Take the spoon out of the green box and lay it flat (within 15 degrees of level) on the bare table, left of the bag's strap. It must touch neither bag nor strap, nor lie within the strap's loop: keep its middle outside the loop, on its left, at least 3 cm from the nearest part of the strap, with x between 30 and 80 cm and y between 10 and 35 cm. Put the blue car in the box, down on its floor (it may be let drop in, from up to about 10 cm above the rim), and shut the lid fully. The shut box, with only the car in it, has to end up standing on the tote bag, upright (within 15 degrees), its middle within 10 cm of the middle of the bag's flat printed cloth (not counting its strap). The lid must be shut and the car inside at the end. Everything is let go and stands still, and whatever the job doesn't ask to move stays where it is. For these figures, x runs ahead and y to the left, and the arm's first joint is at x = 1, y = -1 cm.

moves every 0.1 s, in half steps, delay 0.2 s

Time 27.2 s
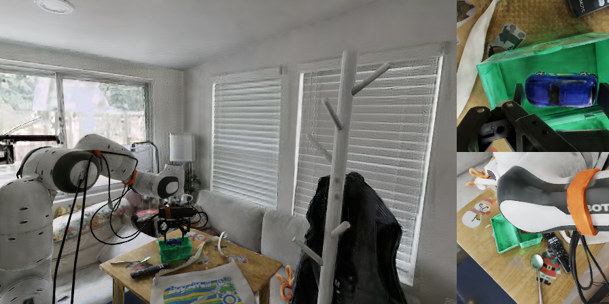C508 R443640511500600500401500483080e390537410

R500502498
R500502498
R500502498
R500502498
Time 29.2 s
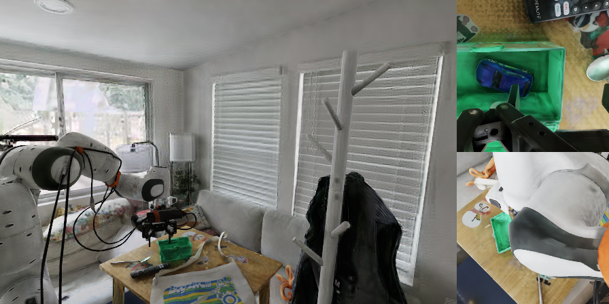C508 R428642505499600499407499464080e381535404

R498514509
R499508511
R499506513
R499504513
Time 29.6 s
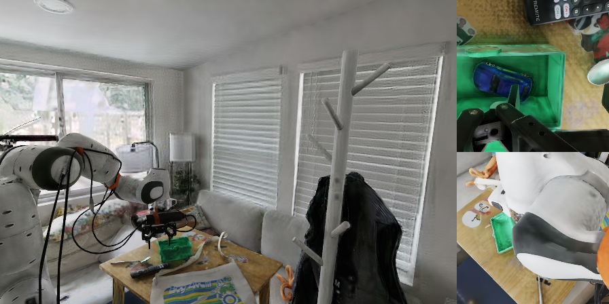C508 R428644505500600499407499464080e381535404

R499504513
R499504511
R500504508
R501502506
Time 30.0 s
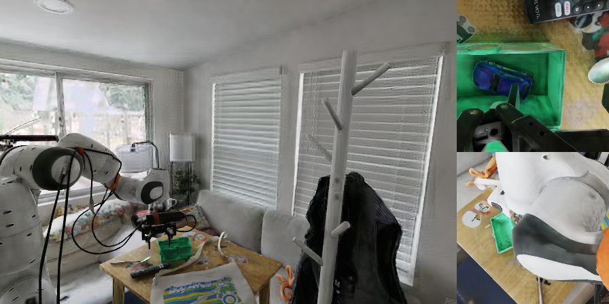C508 R428644506500600500407500463080e381535404

R503500503
R503498503
R503498503
R503496503
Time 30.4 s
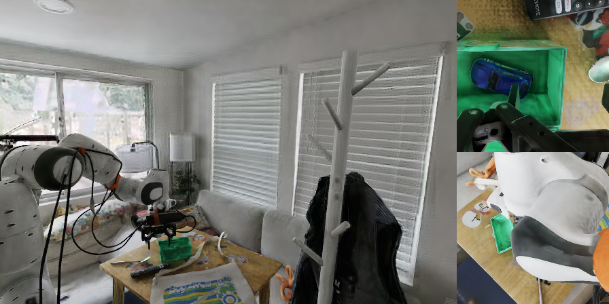C508 R427645506500600500407500463080e382535404

R502498501
hold
hold
hold
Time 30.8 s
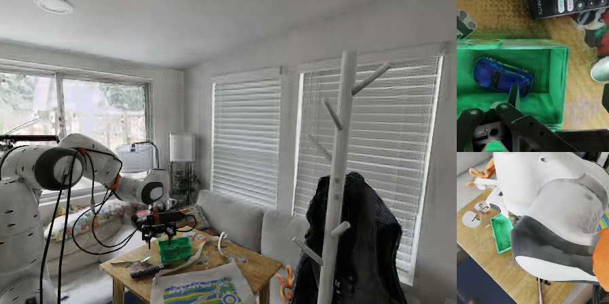C508 R428645506500600500407500462080e382535404

hold
R500500500500502500460
R500498498500502500460
R500498498500500500460
R500500498500500500460
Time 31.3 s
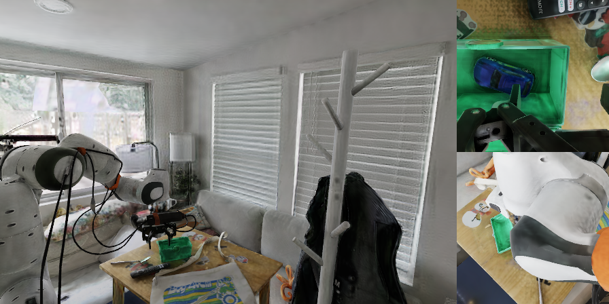C508 R428645507500600500407500463073e382535404

R500500498500500500460
R500500498500500500460
R500500498500500500461
R500500498500500500471
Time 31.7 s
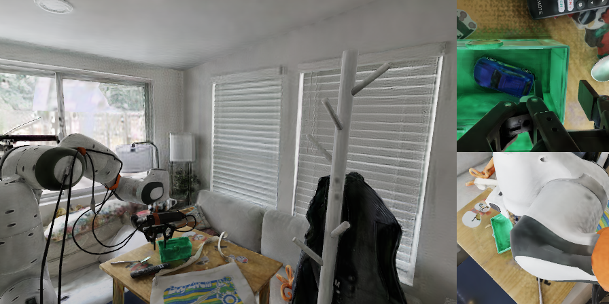C508 R428645507500600500407500463034e382535404

R500500498500500500480
R500500498500500500490
hold
hold
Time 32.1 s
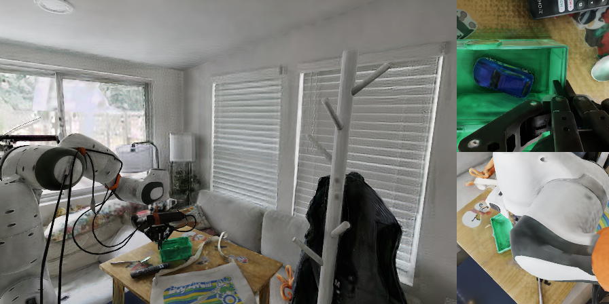C508 R428644507500600500407500463004e382535404

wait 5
R499452496
R500404494
R513392472
R527396454502502501497
R536412439502502501497
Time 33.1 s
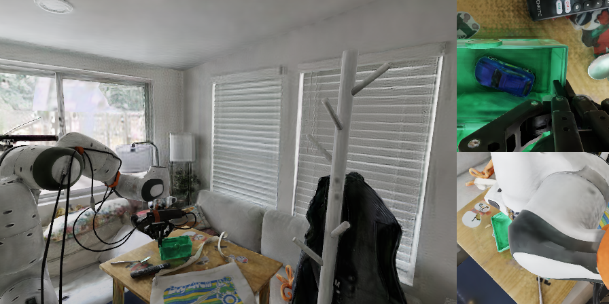C508 R429638505501600499407500464004e380534402

R543442425
R546464420504500501497
R546482414504500501497
R532490430
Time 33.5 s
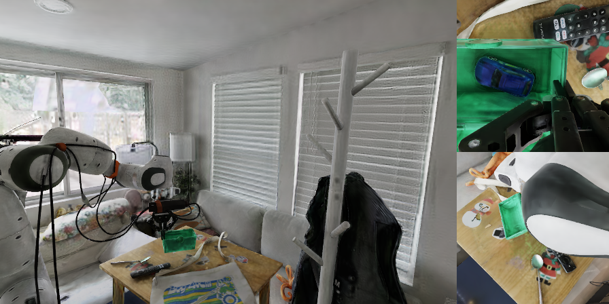C508 R435629498501600498406501466003e376534397

R529492429504500501497
R531490426
R539488420506500500497
R532486432506500500497
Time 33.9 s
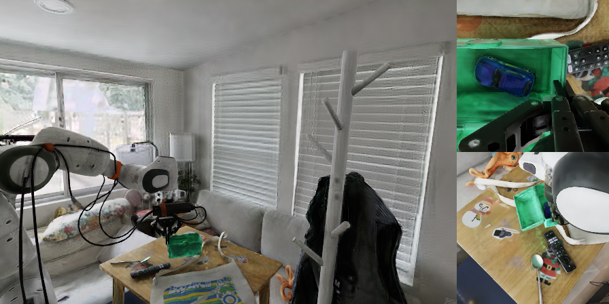C508 R441629487501600498405500469003e373533393

R534486431506500500497
R536488429
R540488422506500499497
R535488433
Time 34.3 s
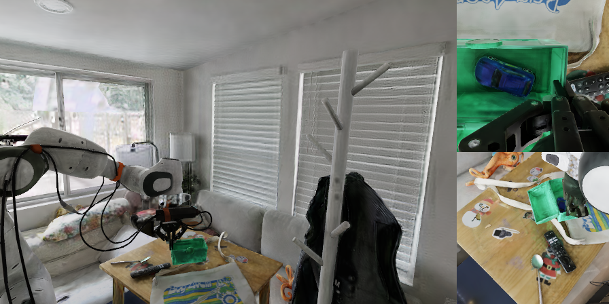C508 R448629476501600498404500471003e371534389

R536488431
R539488426503498497497
R547488418503498495497
R540488430503498495497
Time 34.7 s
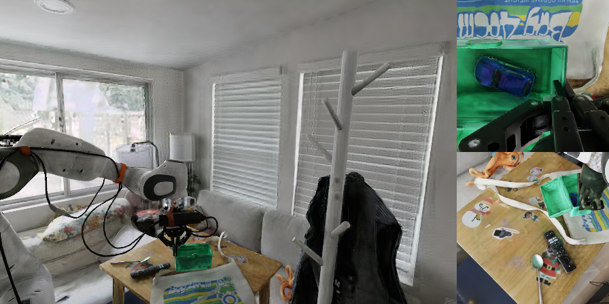C508 R453629466500600499404499473003e369534386

R540494430503498495497
R541500428503498495497
R547506424503498495497
R539502443505498495497
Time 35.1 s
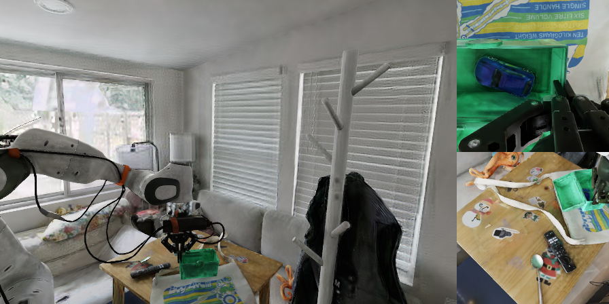C508 R459629455500600499403499476003e367534384

R526518464504496493497
R515530486504494493497
R509536494502494493497
R509536496502494493497
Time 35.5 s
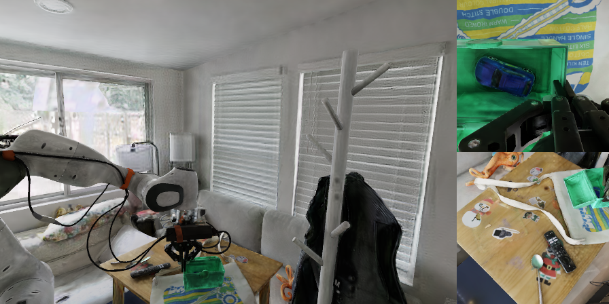C508 R464632447499600499403499477003e367534383

R512530499502494493497
R515522500503494495497
R515516502503494495497
R515514502503494495497
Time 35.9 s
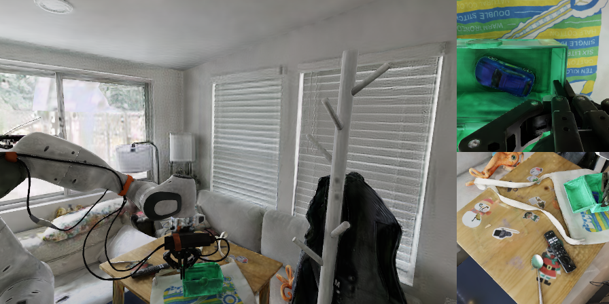C508 R463637446500600499403500477003e368534383

R515514502503494495497
R515516502503494495497
R515516502503494495497
R515510502503494495497
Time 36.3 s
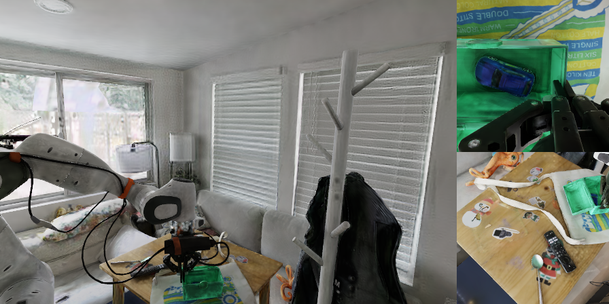C508 R463640446500600499403500477003e369534384

R515504502503494495497
R515500502503494495497
R515498502503494495497
R513498501503496495497
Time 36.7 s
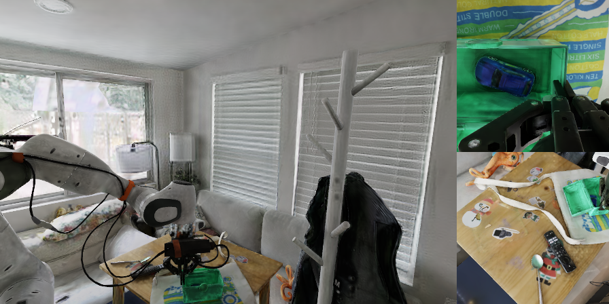C508 R463642446500600499403500477003e369534384

R510498499
R505498497
hold
hold
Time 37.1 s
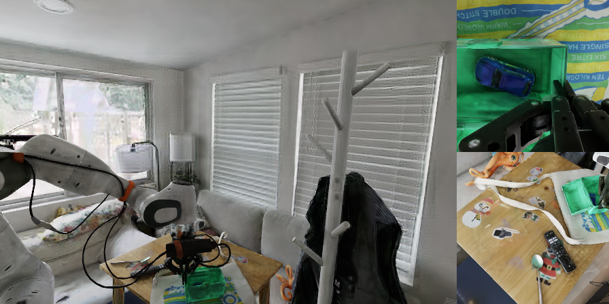C508 R465642447502600501403502475003e369534384

hold
hold
hold
R498498500500500500533
R498498500500500500533
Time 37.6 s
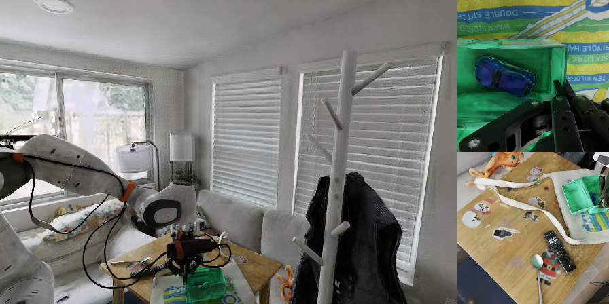C508 R465642446503600501403503475003e369534384

R498500500500500500531
R498500500500500500522
R498500500500500500513
hold
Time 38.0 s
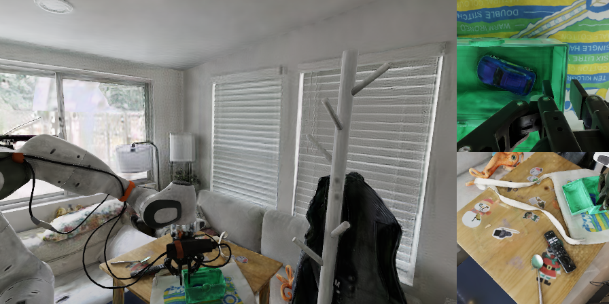C508 R465642446503600501403503475027e369534384

hold
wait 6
R497472503483500498500
R497442505467500494500
R496440516456502490500
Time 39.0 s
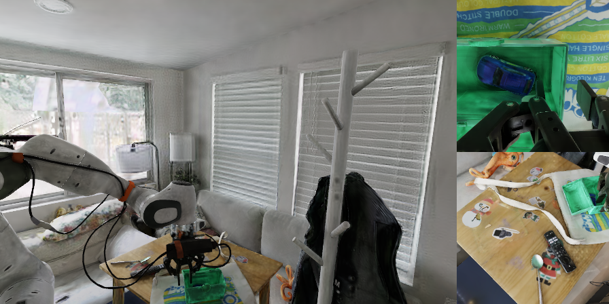C508 R465642446503600500403503474036e369534385

R498448525450506488500
R500470531448508489500
R505488534446508491500
R508500539447510493500
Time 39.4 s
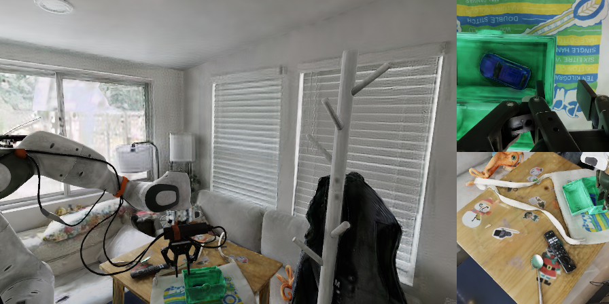C508 R463635447510598480404504471036e369534387

R511504543447510493500
R512504547448510491500
R511504551448510491500
R507504552448510491500
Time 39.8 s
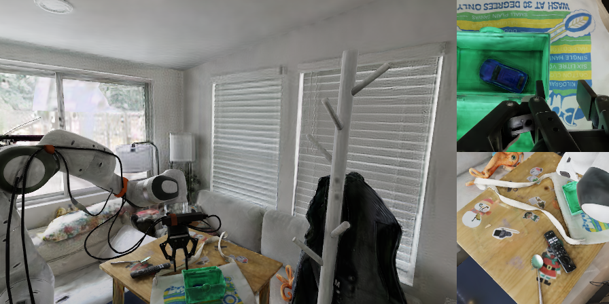C508 R461633450516588455404503471036e376534396

R507506552446510489500
R507514552446508489500
R507522552448508489500
R507536550450510488500
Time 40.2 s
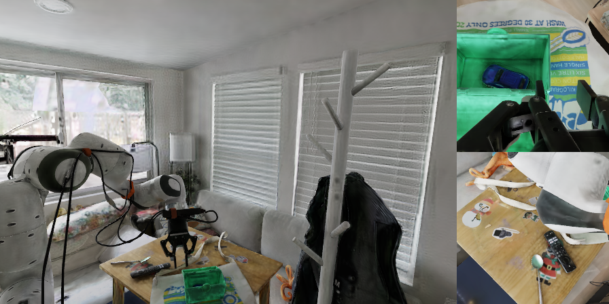C508 R461633455521571433404501471036e388536407

R505542544454510489500
R505544538461510491500
R506540532471510493500
R506534525480508495500
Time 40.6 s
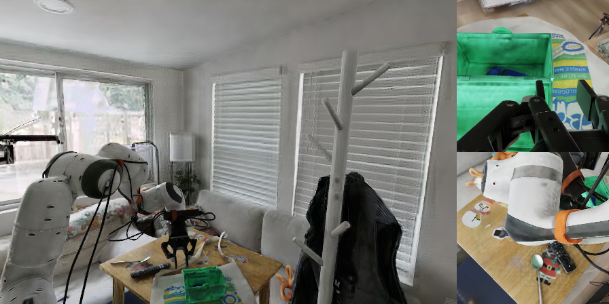C508 R461636459525552418404500471036e400543420

R505526519486508495500
R504520516490508494500
R503518514490508494500
R503520512490506494500
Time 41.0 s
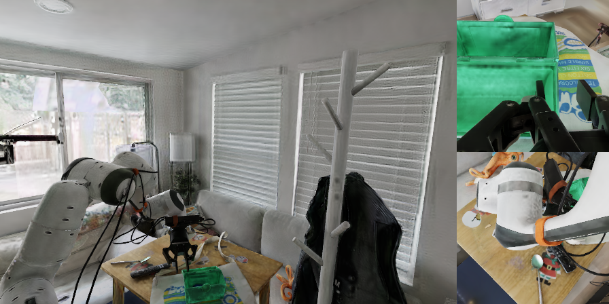C508 R461641461524544414404498472036e407549428

R502520510490506494500
R502516510493506496500
R502510510493506496500
R502506510495506495500
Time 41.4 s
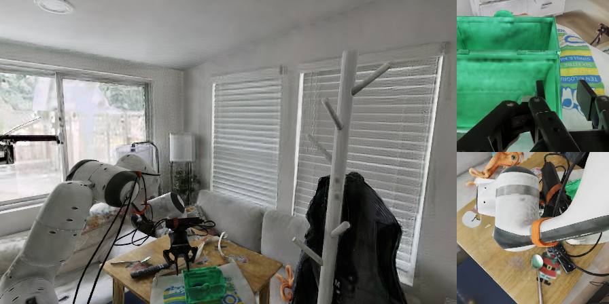C508 R461644462525542413404499472036e408551430

R502502508495506495500
R502504508495506495500
R500504508495504497500
R501506506
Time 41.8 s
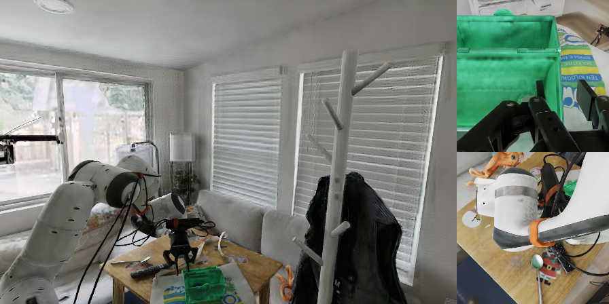C508 R461644462524541412404499473036e409552431

R501504504
hold
hold
R500496498
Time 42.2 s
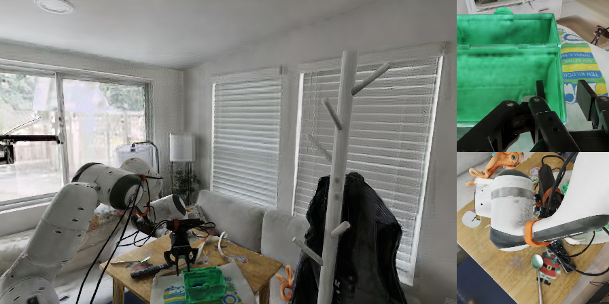C508 R461645463523539411403500475036e410554433

R500496498
hold
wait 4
R498498499500500500464
R498498499500500500464
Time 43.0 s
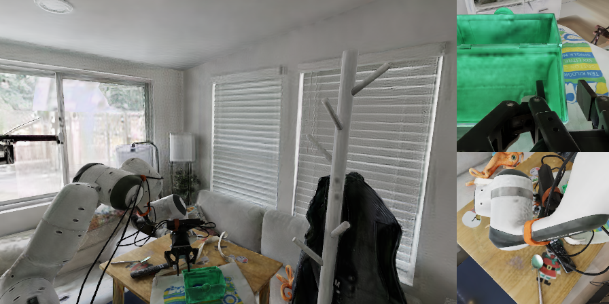C508 R461645463523539411403500475036e410554433

R498498499500500500466
R497498497500500500476
R497498497500500500486
R497500497500500500495
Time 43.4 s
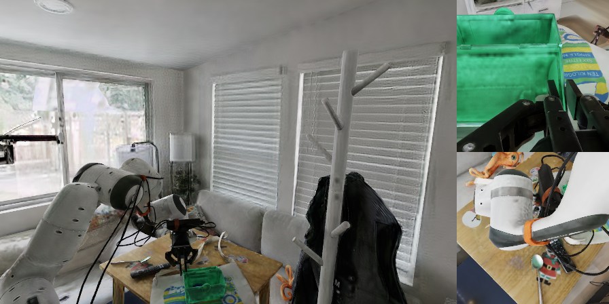C508 R461645463523539411403500475010e410554433

R497500497500500502495
R497500497500500502495
hold
hold
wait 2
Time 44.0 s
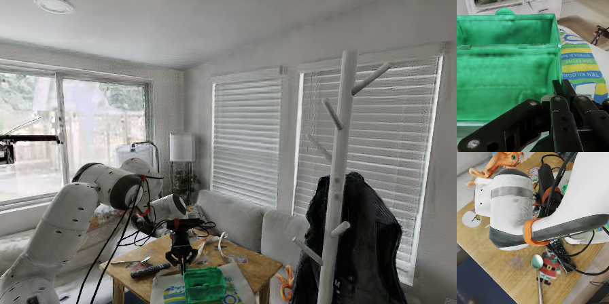C508 R461644463523539411403500475005e410554433

R499496502518500506495
R498490507534500510495
R498484509549500512495
R500480506555498515495
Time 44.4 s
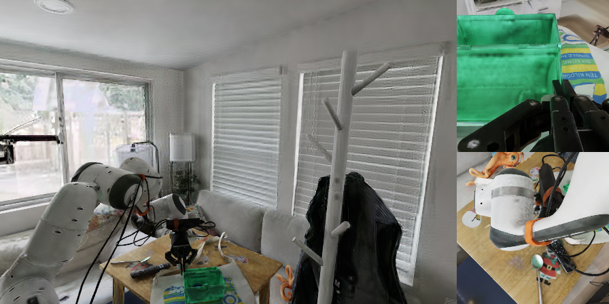C508 R461644463523541412403500475005e409552431

R499480504558496516495
R498480500558496516495
R498482499555496515495
R498482499555496515495
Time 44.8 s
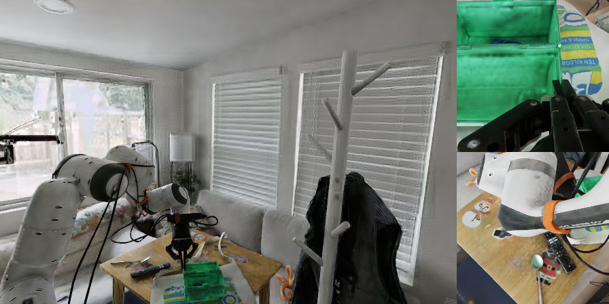C508 R461641465518564425403500477005e402544421

R499482496555496513495
R499482496557496512495
R500484494557496512495
R500482492557496512495
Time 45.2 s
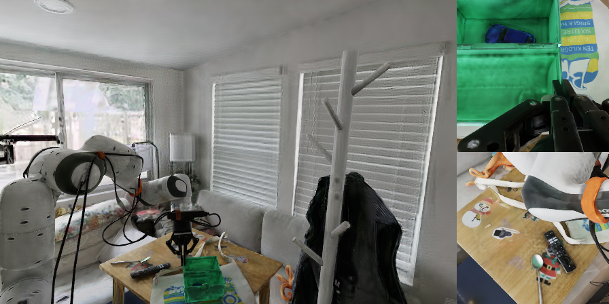C508 R461638465512583446403499476005e391537408

R502484491557496512495
R502484491557496512495
R504484491557496512495
R503484489555496513495
